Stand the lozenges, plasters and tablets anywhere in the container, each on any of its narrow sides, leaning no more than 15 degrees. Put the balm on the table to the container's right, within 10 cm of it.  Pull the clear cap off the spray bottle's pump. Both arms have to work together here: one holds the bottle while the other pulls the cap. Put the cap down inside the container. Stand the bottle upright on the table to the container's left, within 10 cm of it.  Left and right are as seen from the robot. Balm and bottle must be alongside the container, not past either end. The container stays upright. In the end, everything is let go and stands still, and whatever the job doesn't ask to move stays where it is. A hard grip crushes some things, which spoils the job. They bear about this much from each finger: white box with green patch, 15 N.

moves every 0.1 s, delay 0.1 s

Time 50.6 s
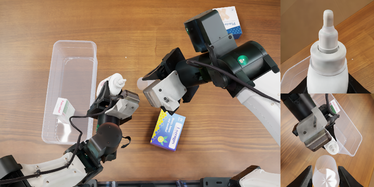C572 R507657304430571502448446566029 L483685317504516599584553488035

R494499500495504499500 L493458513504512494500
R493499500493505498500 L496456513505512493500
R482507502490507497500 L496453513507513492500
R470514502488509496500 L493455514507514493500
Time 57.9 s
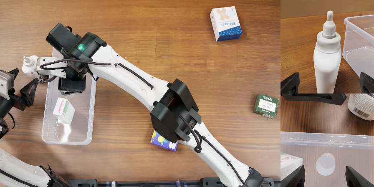C572 R446706320452587490496510599048 L419706329543522588590493457070

R504437498505501508500 L486476492508502510500
R518453497500505504500 L493478493506496511500
R532464496496509499500 L500483490501490507500
R529469496496509499500 L502488489497489503500
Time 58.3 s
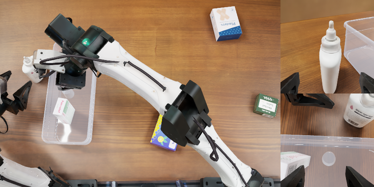C572 R449694318449586492498508600048 L416701325541521589591499459070

R534469501496512499500 L501490491494486500500
R542473502496514498500 L499487493494484501500
R547475501495515497500 L500484494494483501500
R547476502495516497500 L502481494493481501526
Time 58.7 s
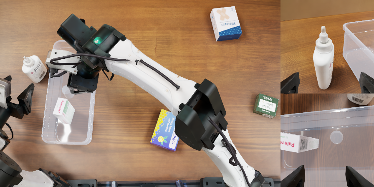C572 R460692316454588490509516598048 L419698321529526592595499470070

R546478501494517497500 L505480493492480500526
R541481500495516497500 L504483493493481500512
R540484499494516496500 L500476494495480502500
R540486497493516495500 L500471493495479502500
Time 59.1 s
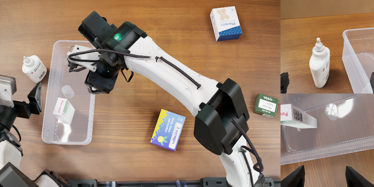C572 R473690315459590490526522594048 L423691319515532593599498485095

R537486497494515496500 L499467494497480503500
R537487497494517496540 L500465491497477503500
R539488496493518495540 L501463487495475502500
R532487497494515496525 L495462490499478503500
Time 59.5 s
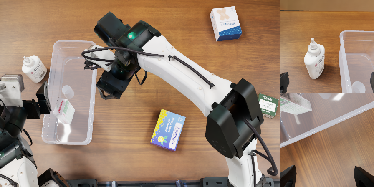C572 R484691314464592487541528586079 L430685315502542591600496500095

R533489497494517495507 L491466486497475504500
R535491495492518494500 L496477479492474501500
R539492493490521493500 L493481484494478501500
R538492494490522493500 L483476493501481504500
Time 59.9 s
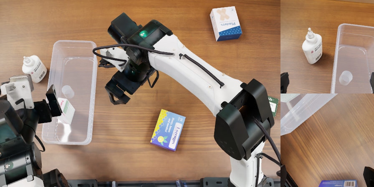C572 R493693312470594482558533575094 L435681309489552585599496515095

R535492493490523493500 L482479498503485504500
R533492492489522492500 L488485498502491503500
R532493492489522492500 L491484499503494502500
R531494492489522493500 L493484500503496502500
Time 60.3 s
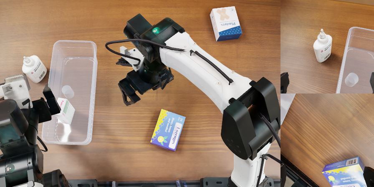C572 R504695309476594475576534556094 L432679308478552583596498526095

R530497491488522492500 L495487500503497502500
R528499490487522492500 L497493500
R525497490487522492500 L499496500
R524497489486522492500 L500498500
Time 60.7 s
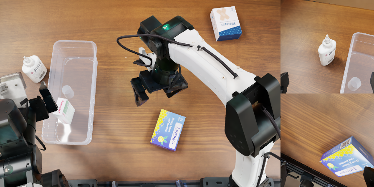C572 R514697307482592467590530533094 L430676308474550583595499530095

R522497489486523492500
R522498490485523492500
R520499489485523492500
R519501490484523491500
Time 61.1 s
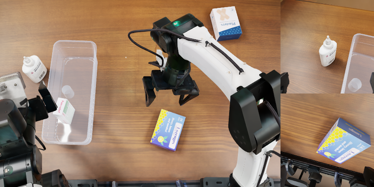C572 R522697304483589457597522506094 L430675308474549583595499530095

R516503490484522491500
R515505491483522491500
R511506491483522491500
R508506492483522490500
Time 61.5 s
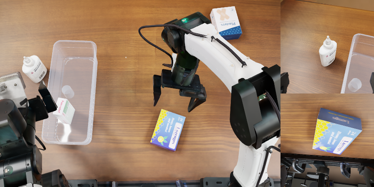C572 R526699302483584449598512486094 L430675308474549583595499530095

R504507494488516493500
R502507495492511496500
R501507496496507499500
R501508497497505501500
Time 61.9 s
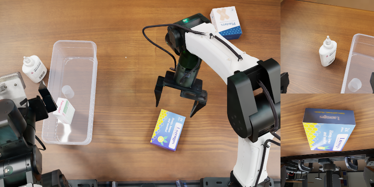C572 R528701301482580443596501472094 L430675308474549583595499530095

R501508498498503501500
R501508498498503501500
R501506498498503501500
R501503498498502501500
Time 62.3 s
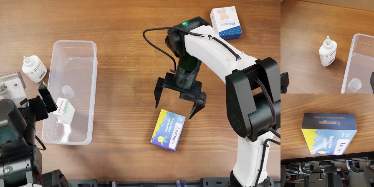C572 R528704300481580443595501470094 L430675308474549583595499530095

R501501499498502501500
R501500499498502501500
R501500499498502501500
hold
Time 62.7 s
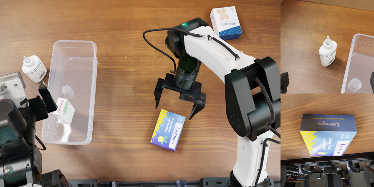C572 R528705300481579442595500470094 L430675308474549583595499530095

hold
hold
hold
hold
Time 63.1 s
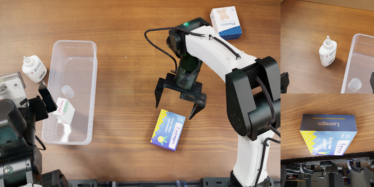C572 R528705300480579442595501468094 L430675308474549583595499530095

hold
hold
R501511498
R502521497
R502530497
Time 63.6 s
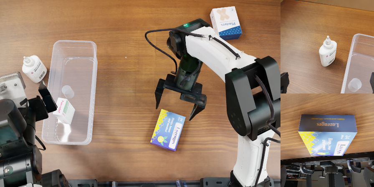C572 R528707300480578441595501468094 L430675308474549583595499530095

R501531497
R500527498
R499524499
R498518500
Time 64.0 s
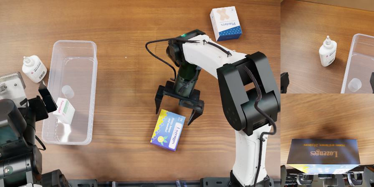C572 R529718298480578441595500468094 L430675308474549583595499530095

R498515500
R498508501
R498504501
R497502501501500501495
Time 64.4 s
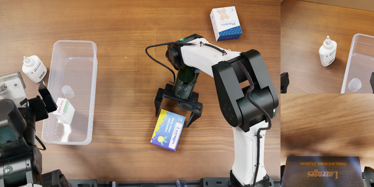C572 R529721298480578440595500468094 L430675308474549583595499530095

R497501502501500501495
R498501501501500501491
R498501502501500500491
R499501501501500500491
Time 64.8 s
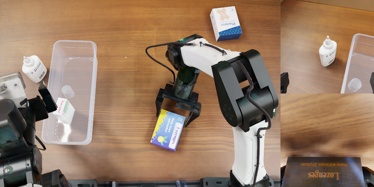C572 R528722298479578441595501468085 L430675308474549583595499530095

R499500501501500500491
R499500501501500500491
R499500500501500500491
R499500500500500500495
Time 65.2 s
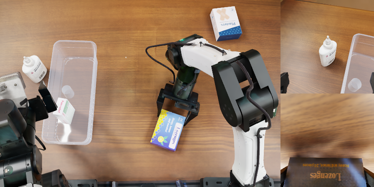C572 R528722298479578441595501468078 L430675308474549583595499530095

R500500500500500500495
R497489507504500501495
R494477513507499502506
R490465515510496505500
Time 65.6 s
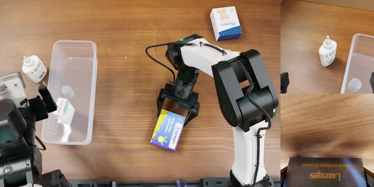C572 R528722298479578441595501467078 L430675308474549583595499530095

R486454517514493507500
R476446520519488510500
R468443520521484512500
R462444521523482512500
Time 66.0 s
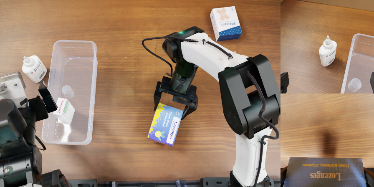C572 R522710303477583449596511475078 L430675308474549583595499530095

R461446520523482512500
R462452520522482512500
R463456519520482511500
R464457519521482511500
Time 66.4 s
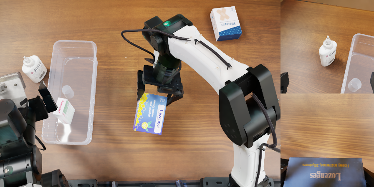C572 R510699308475588460597523492078 L430675308474549583595499530095

R463458519521481511500
R465461518521481510500
R466464518520481509500
R467469517520481508500
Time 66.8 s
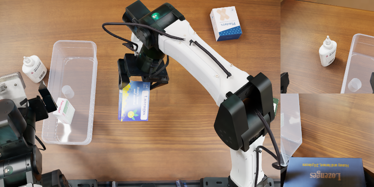C572 R496685315468592476592536516078 L430675308474549583595499530095

R468471516520481508500
R469472516520481509500
R470472516520481509500
R470473516521481509500
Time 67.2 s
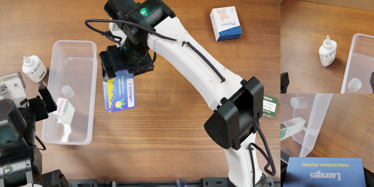C572 R486678319462592486584540538078 L430675308474549583595499530095

R469474516521481509500
R469475516522481509500
R470476516522481510500
R471478516522481510500
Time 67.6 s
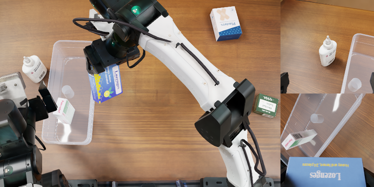C572 R477673323455589495573540556078 L430675308474549583595499530095

R472479515522481509500
R471481514522481509500
R471483514523480509500
R473491512521480508500
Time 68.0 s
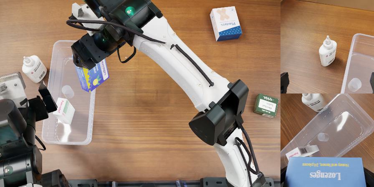C572 R468669329446584504558534574078 L430675308474549583595499530095

R475499509519480507500
R475502508519480507500
R474505506518480507500
R475506504516480507500
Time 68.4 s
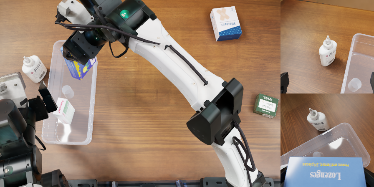C572 R459668335435575512540520589078 L430675308474549583595499530095

R476506502515481506500
R480507500512484505500
R483506499510486504500
R485505498508488503500
